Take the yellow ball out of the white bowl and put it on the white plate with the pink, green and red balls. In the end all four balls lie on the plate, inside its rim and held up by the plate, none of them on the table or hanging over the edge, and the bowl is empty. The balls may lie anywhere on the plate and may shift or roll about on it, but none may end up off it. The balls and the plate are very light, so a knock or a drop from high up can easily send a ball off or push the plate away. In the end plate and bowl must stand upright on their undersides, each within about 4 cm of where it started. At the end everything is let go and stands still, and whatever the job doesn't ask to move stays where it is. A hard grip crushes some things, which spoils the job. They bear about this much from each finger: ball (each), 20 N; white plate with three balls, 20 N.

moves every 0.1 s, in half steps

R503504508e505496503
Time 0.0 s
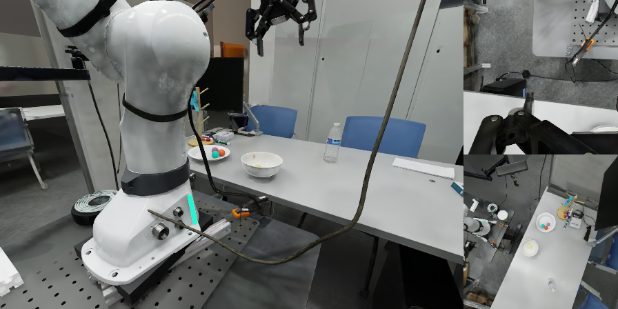C521 R529486374505596471413518546088e441417308

R511514529502498500500e515488516
R521532561504496501500e534474535
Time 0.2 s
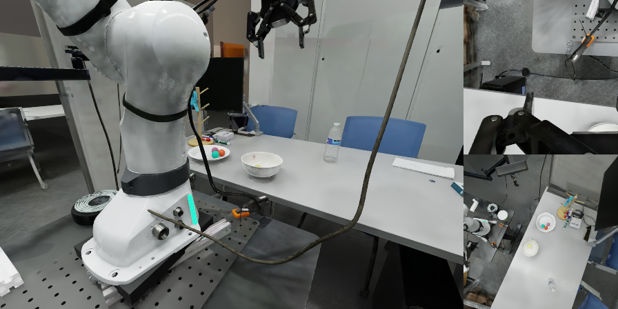C521 R530488377506596472413518545088e443416310

R525550589507494503500e550464556
R529566611509494503500e563460572
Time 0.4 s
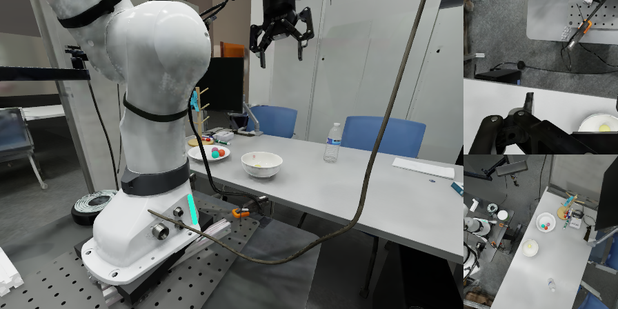C521 R533494387505597475411516543088e449412316

R527580625511494502500e571462585
R523598634513496504500e580468598
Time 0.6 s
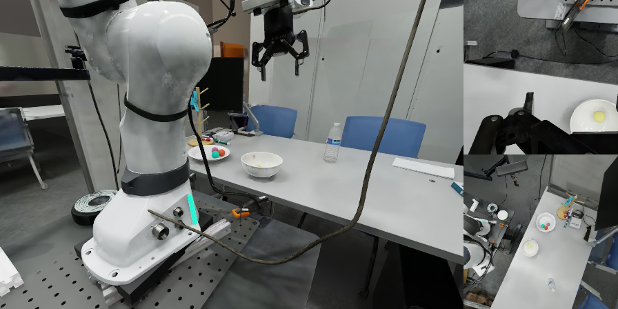C521 R535504401505598479410513542088e457408325

R518614639513498506500e584478611
R511628636515498506500e584490622
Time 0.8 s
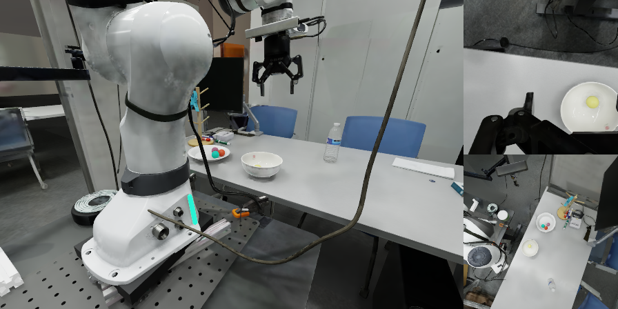C521 R537517415503599484410509542088e466406338

R502636630515500504500e582504624
R493642615513502504500e576518623
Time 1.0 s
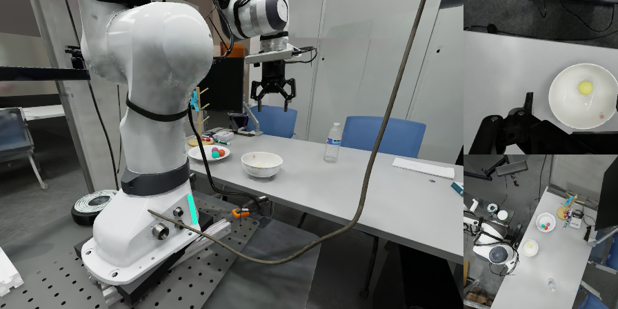C521 R537532428501599489410506542088e474407351

R487642600511502504500e569530620
R484638586511504504500e562540613
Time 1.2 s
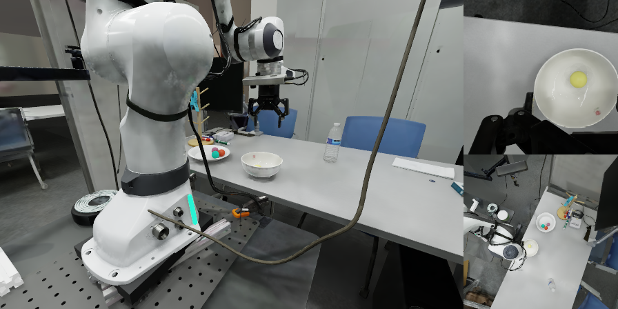C521 R535547438500600493410503543088e481411363

R481628568511506502500e547546599
R480612550508506501500e537546585
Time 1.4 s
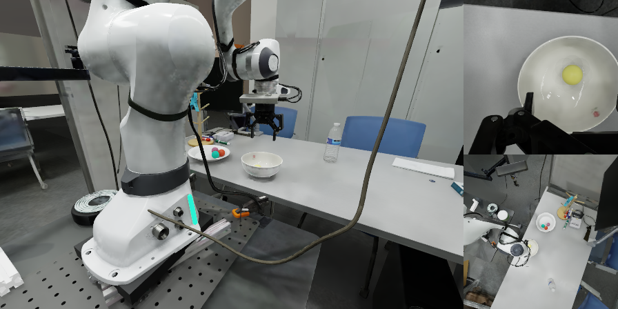C521 R532561444499600496411500545088e486416374

R484590535506504499500e528542566
R488566522506504499500e520532547
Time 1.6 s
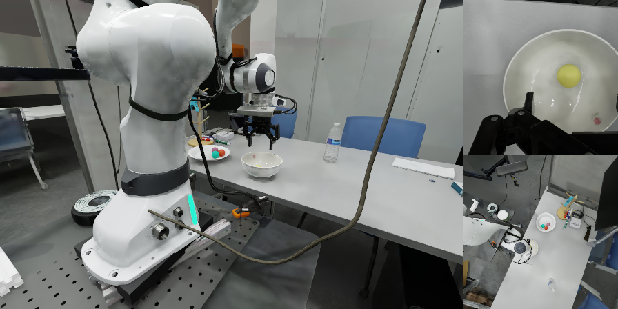C521 R531570447499600498412500547088e489420380

R492536514e511518527
R497512505e503506508
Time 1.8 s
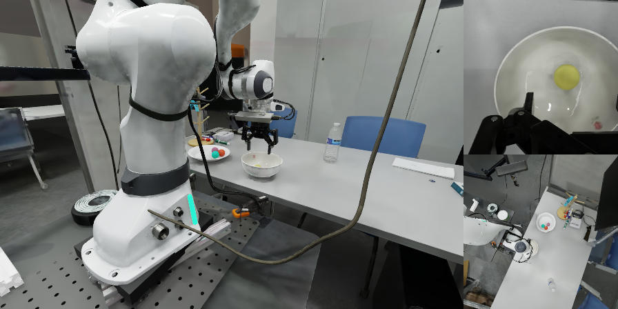C521 R530573448499600499412500547088e490422383

hold
R500496502
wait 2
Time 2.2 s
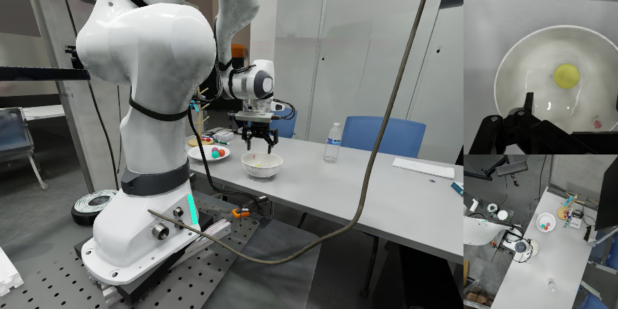C521 R530573448499600500412500547088e490422382

hold
hold
hold
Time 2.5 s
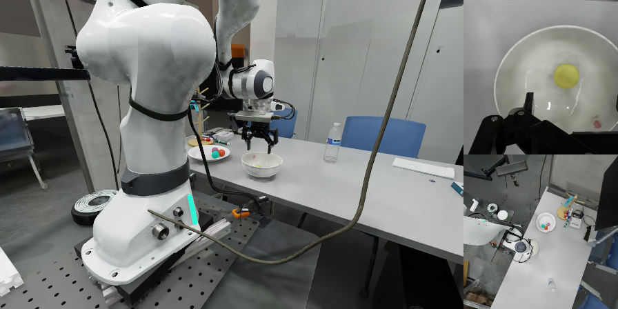C521 R530573448499600500412499547088e490422382

R501518504500500500467
R501536506500500502467
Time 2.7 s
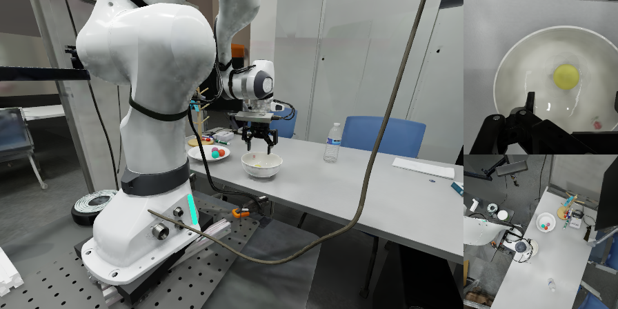C521 R530575448499600499412499547081e491423384

R501554508500500502470
R503558506500500500479
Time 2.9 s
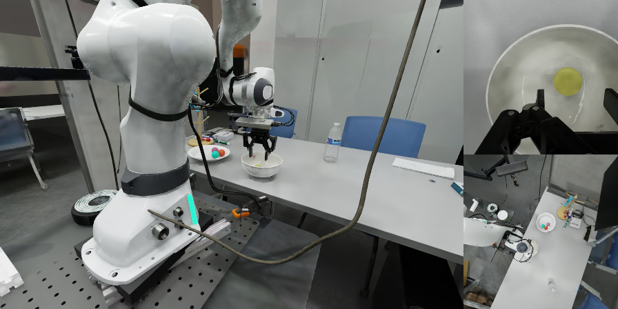C521 R530581449498600499412499547063e493426387

R501532504500500500488
R501526504
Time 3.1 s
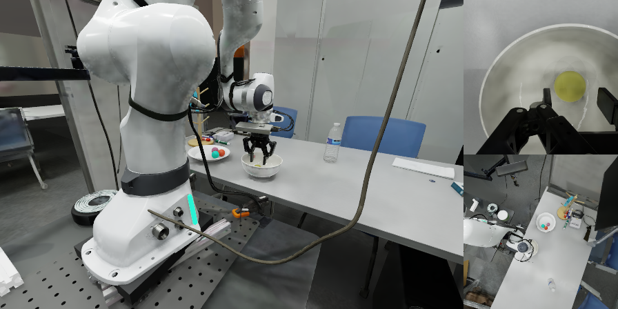C521 R530584449498600499412499547055e494428389

R501526504
R500536502
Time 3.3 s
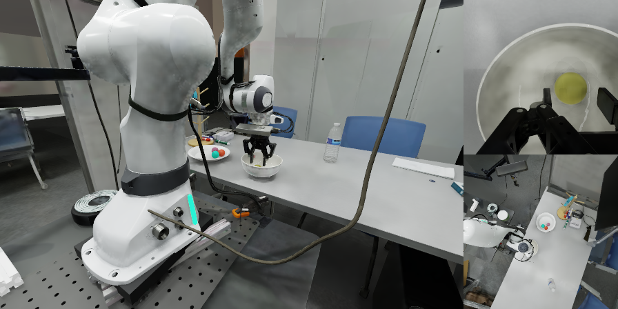C521 R530587449498600499412499547055e495430391

R502528502
R502516502
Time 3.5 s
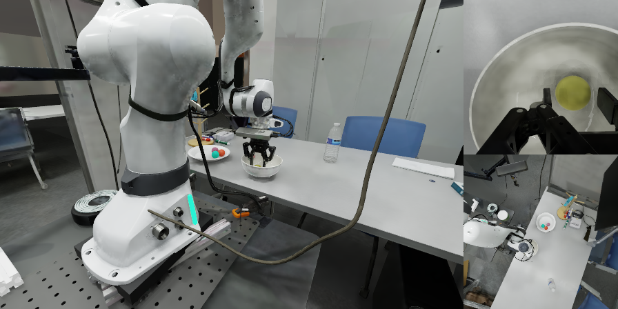C521 R530589449498600499412499547055e496432392

R502512502
R500514502
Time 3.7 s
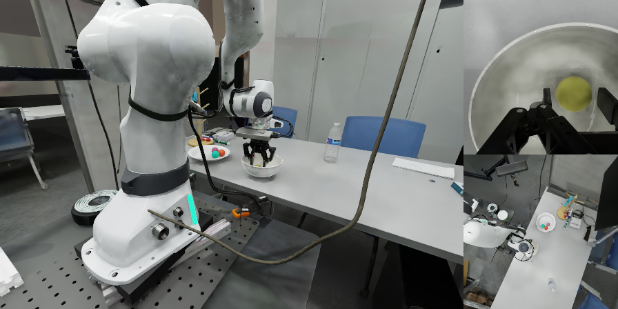C521 R530590449498600499412499547055e496432393

R500512502502500498484
R500506502502500498484
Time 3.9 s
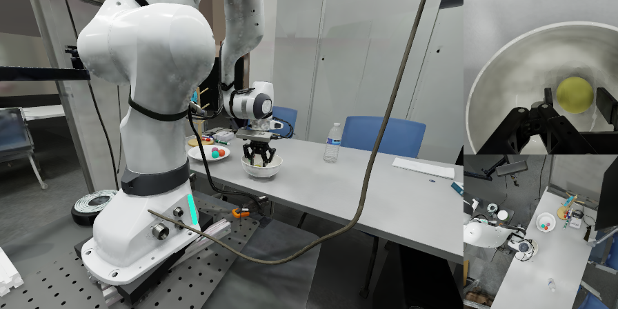C521 R530591449498600499412499547048e497433393

R500510500500500500487
R500516500
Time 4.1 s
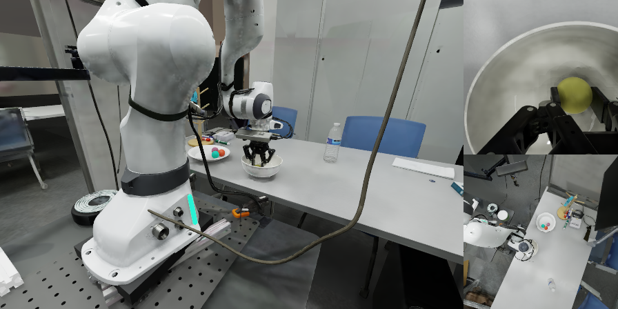C521 R530591449498600499412499547039e497433393

R502520500
R500520498
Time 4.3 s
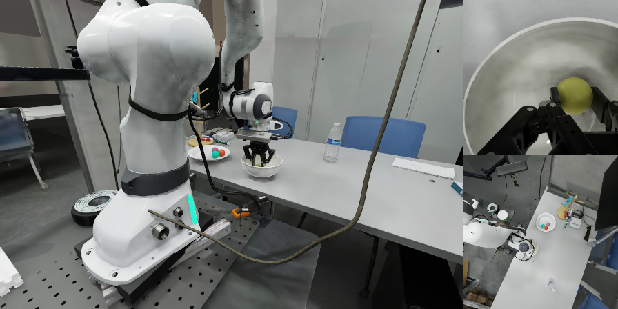C521 R530592450498600499412499547040e497433394

R499518496
R501516496
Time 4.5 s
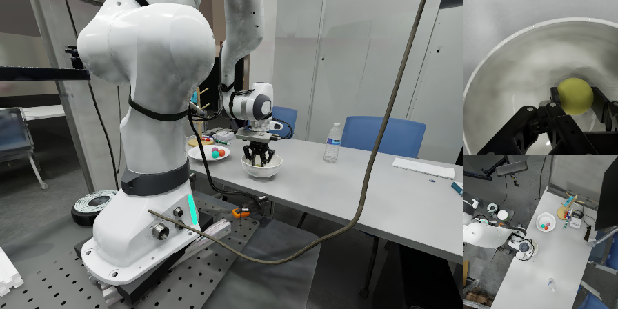C521 R530592450498600499412498547040e497434394

R501516496
R501514496
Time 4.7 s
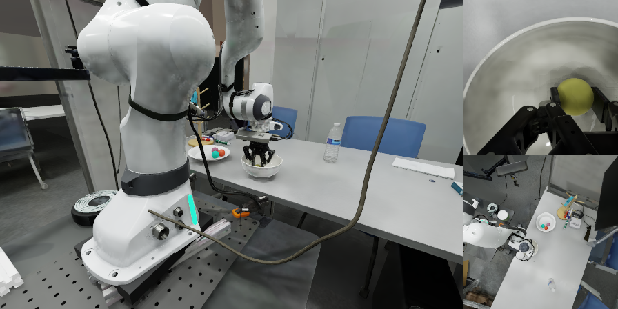C521 R530592450498600499412498547040e497434394

R501514496
R501512496
R501512496
R501512496
R501492496
R499472496
R494440501
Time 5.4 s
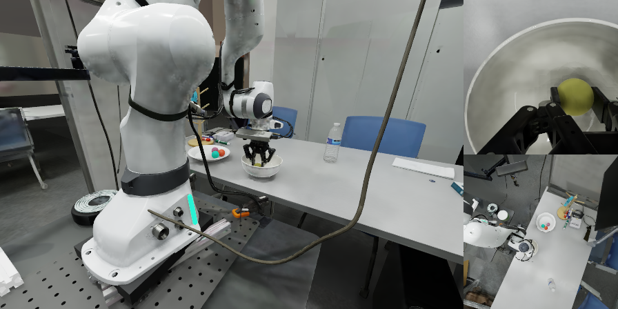C521 R530589450498600500412498547040e496431392

R487422506
R474424515500500498500
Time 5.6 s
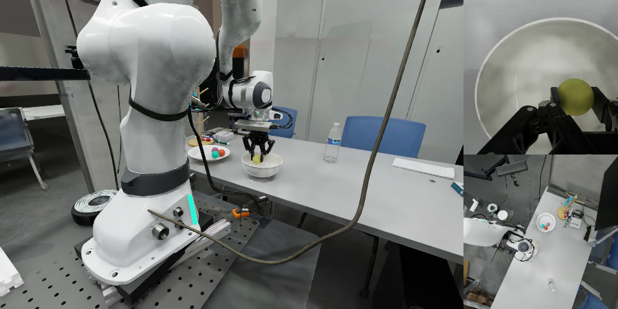C521 R529580451498600500412498547040e492426388

R469434520
R462446527
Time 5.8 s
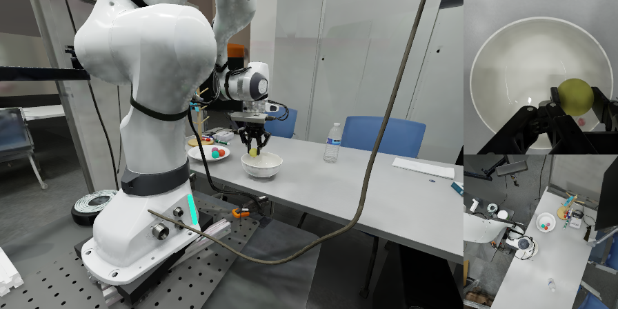C521 R525573454498600500412499547040e489423385

R459450531
R477474518
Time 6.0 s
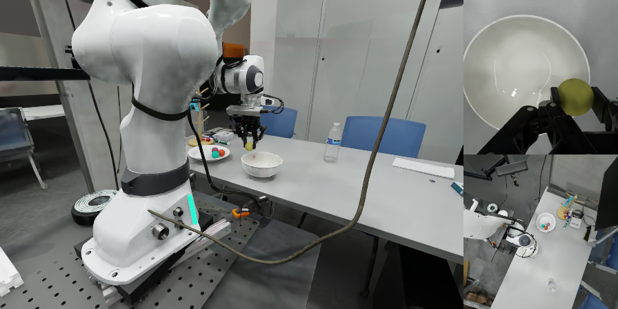C521 R520568457498600500412499547040e486421383

R495494505
R509506494
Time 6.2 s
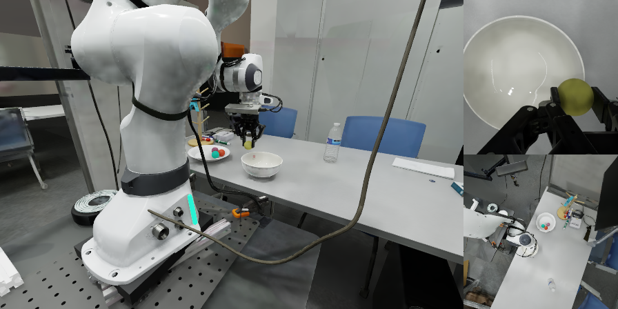C521 R520568457498600499412499547040e485420383

R504504499
hold
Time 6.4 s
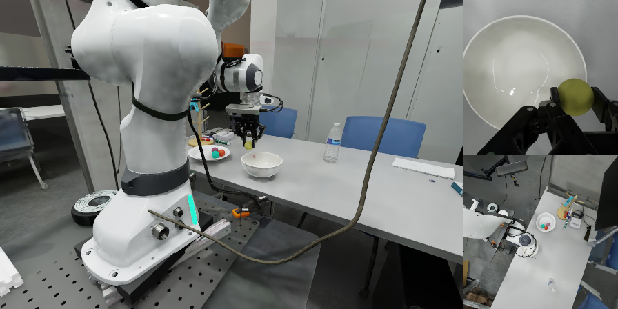C521 R520568457498600499412499547040e486420383

hold
hold
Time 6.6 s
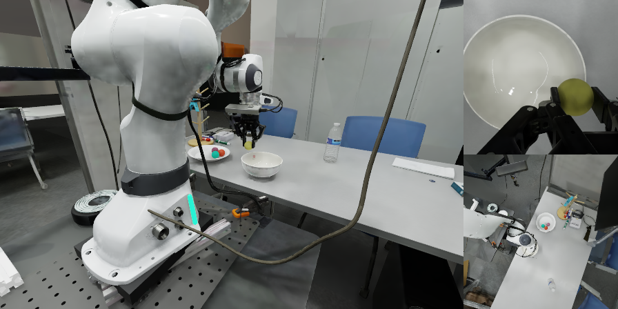C521 R520568457499600499412499547040e485420383

hold
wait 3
R493502509e499504506
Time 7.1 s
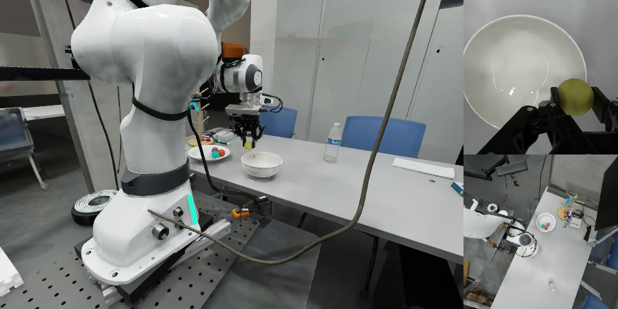C521 R520568458499600500412499547040e485421383

R474510535498498498500e499512520
R443520569496496499500e501528540
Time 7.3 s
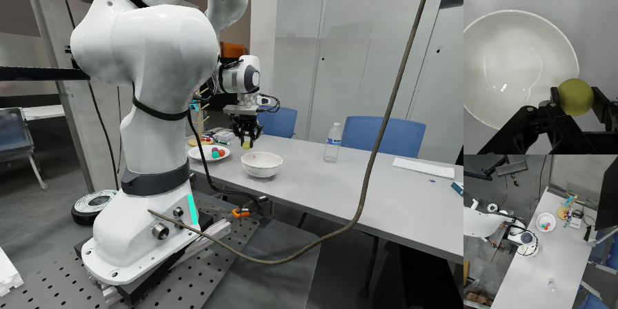C521 R517569462500600499411500546040e485422386

R411528598494496499500e504542556
R391530612496496501500e503552562
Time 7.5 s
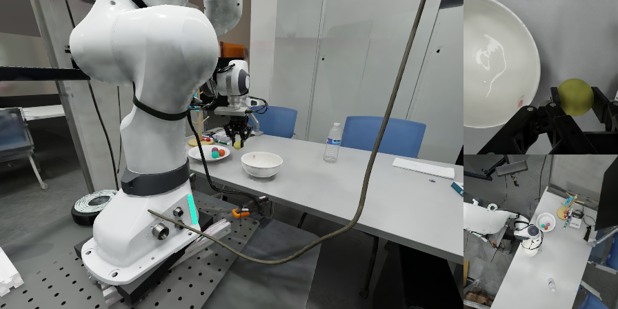C521 R506573473500600497410501544040e485427392

R378528616498496500500e503558562
R367528612e501562563
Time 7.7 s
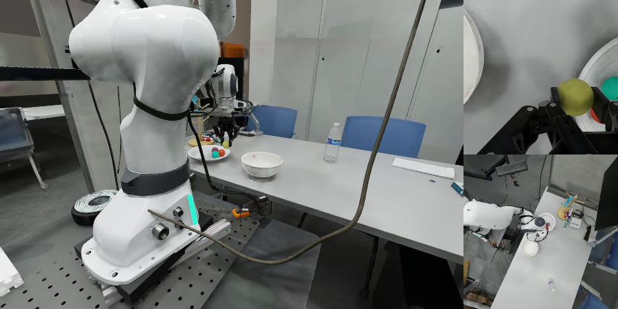C521 R492576485499600497410501543040e485433398

R366522606500502500500e498566559
R376514594502506500500e497562551
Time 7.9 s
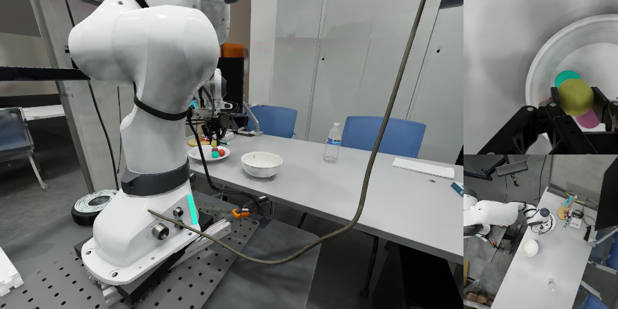C521 R477578496499600498410500544040e484439404

R397508576502508500500e497554539
R426504553502506500500e499542529
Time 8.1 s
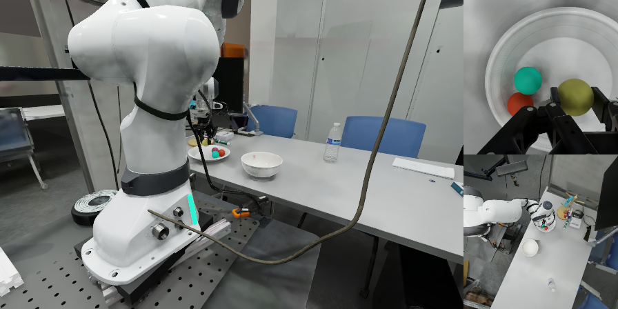C521 R466579503499600499411500546040e483444408

R459500531e501526516
R488498512e503508504
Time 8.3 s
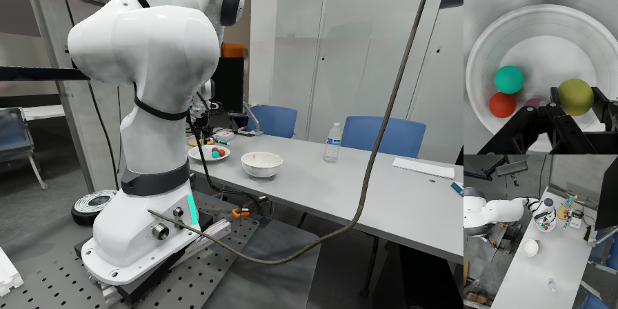C521 R463580505500600500412500547040e483447410

R502496502
R502496502
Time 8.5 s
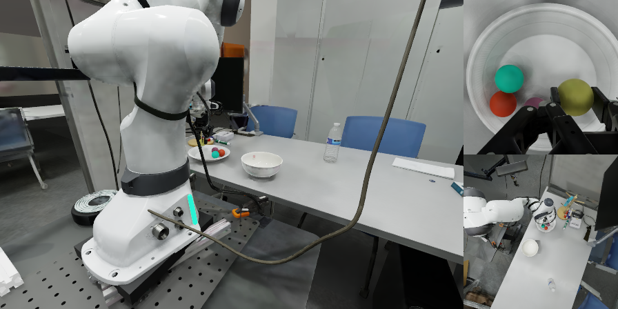C521 R463579505500600499412500547040e483447410

R500496500
hold
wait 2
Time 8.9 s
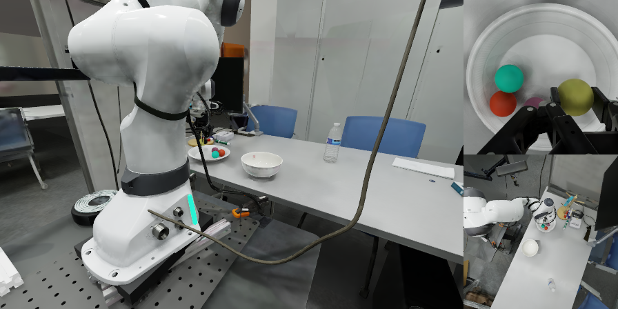C521 R463579505500600499412500547040e483447410

hold
hold
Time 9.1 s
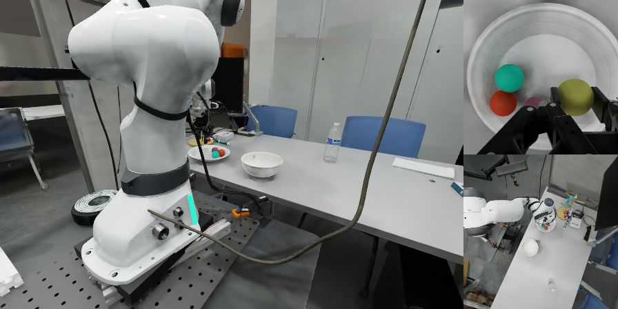C521 R463579505500600499412500547040e483447409

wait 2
R500516500500502502500
R500534500
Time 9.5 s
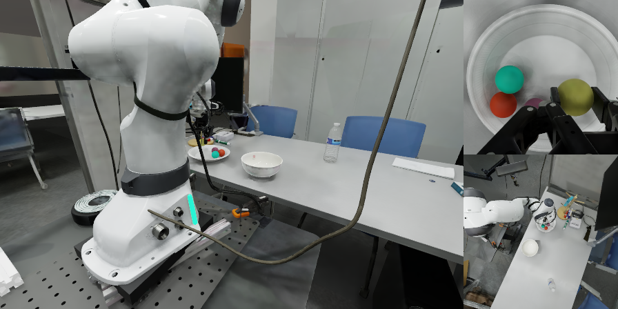C521 R463580505499600499412499547040e484448410

R500546502
R501540506
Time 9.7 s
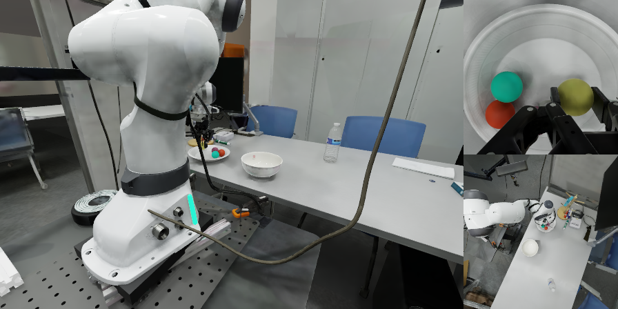C521 R463585505498600499412499548040e484450411

R501526506
R501518504
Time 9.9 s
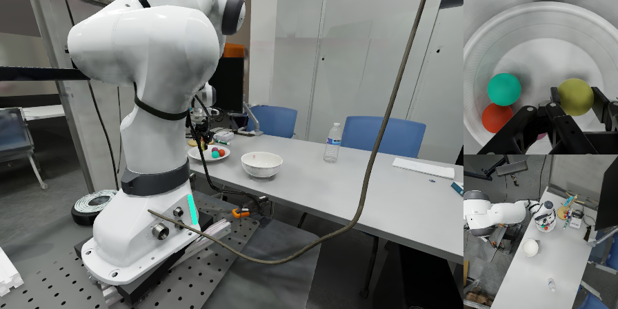C521 R463587505498600499412499548040e484452412

R501518504
R501518504
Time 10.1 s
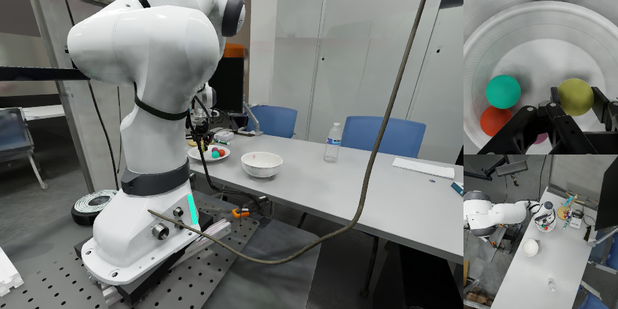C521 R463589505498600499412499548040e484453413

R501518504
R501518504
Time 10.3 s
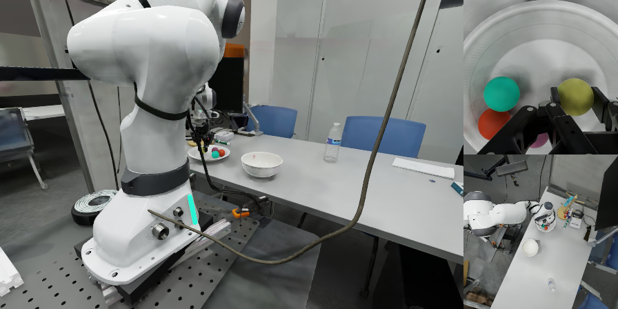C521 R463591505498600499412499548040e484454413

R501518504
R501512504
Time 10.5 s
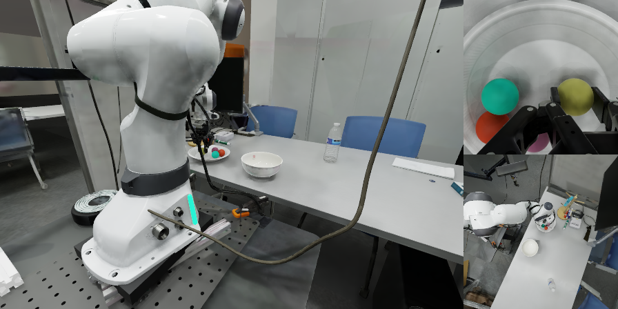C521 R463592505498600499412499548040e484455414

R501506504
hold
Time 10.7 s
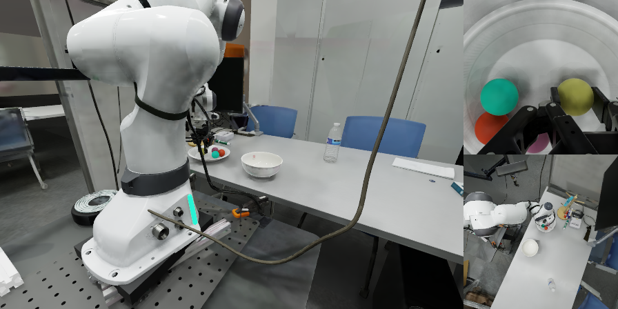C521 R463592505498600499412499548040e484455414

hold
hold
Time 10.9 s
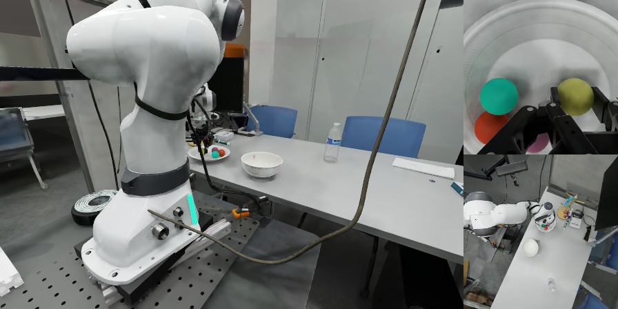C521 R463592505499600499412499548040e483455414

hold
hold
hold
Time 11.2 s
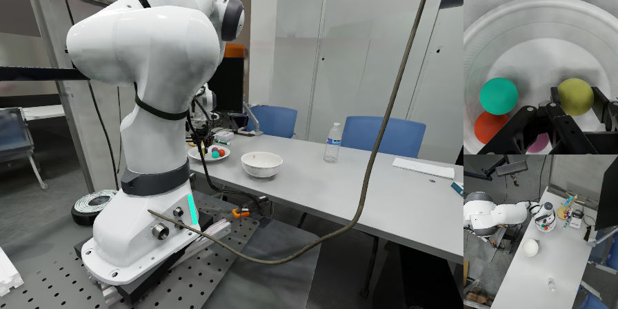C521 R463593505499600499412499548040e483455414

R500498500500500502512
R500498500500500502512
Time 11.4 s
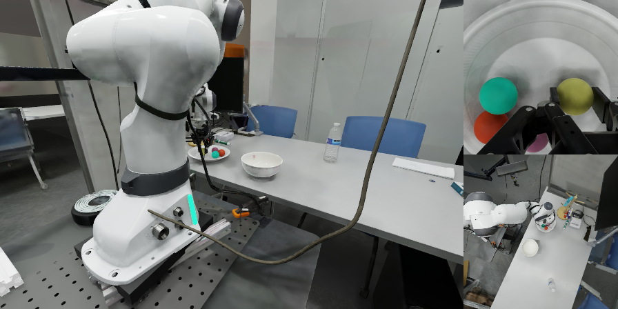C521 R463592506499600500412499548046e484455414

R500498498500500502510
R498496498
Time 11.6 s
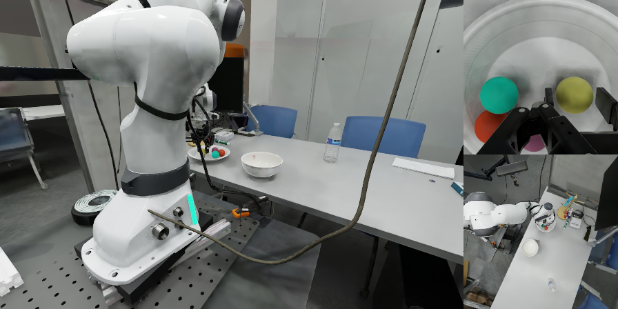C521 R463592506498600500412499548052e484455414

R498478498
R500460498
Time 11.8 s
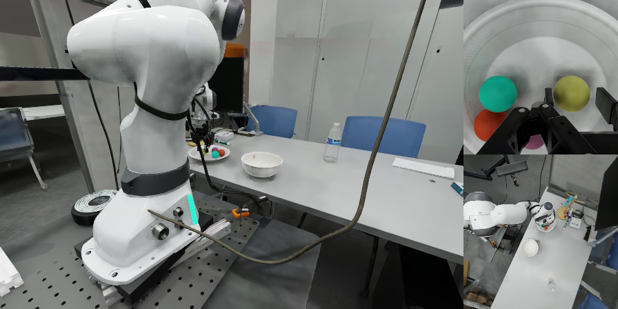C521 R463590506498600500412498548052e484454413

R501436496
R501426494
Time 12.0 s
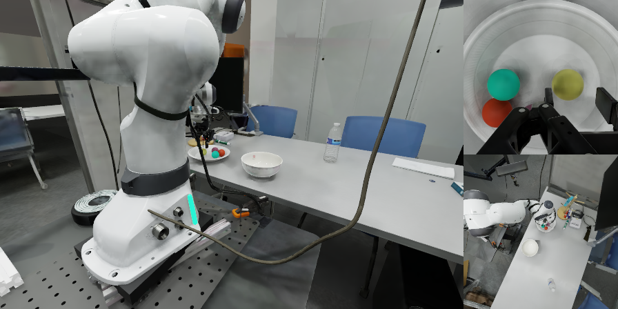C521 R463583506498600500412498548052e484450411

R501426496498500500537
R501432494498500500537
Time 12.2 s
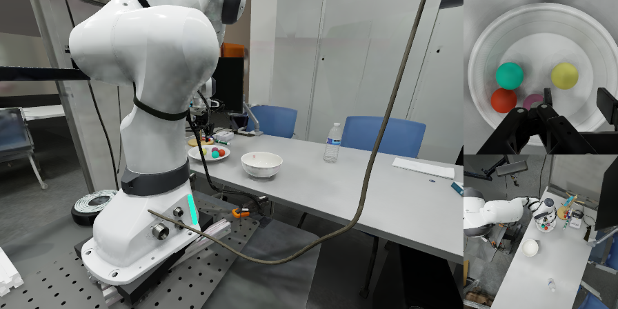C521 R463575506498600500412498548058e484445408

R499450496498500500534
R499462496500500500525
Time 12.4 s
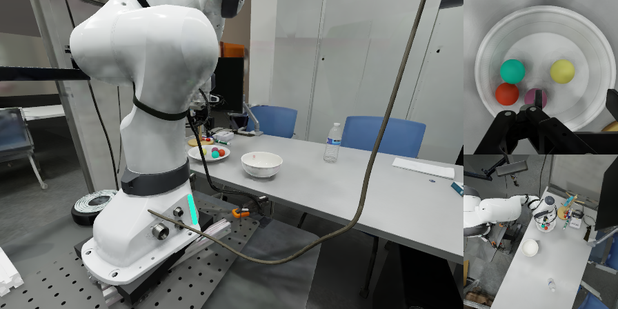C521 R463570506498600500412499548076e484442406

R499482496500500500517
R499496496500500500508
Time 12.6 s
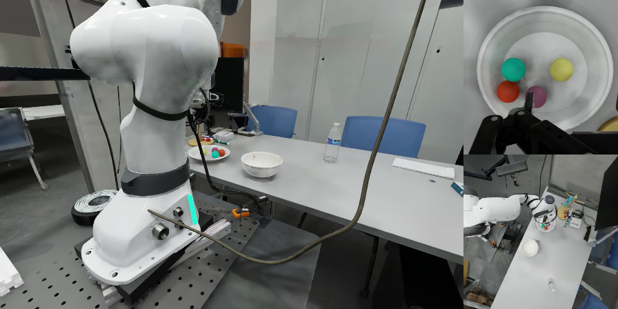C521 R463569506498600500412499548088e484441406

hold
hold
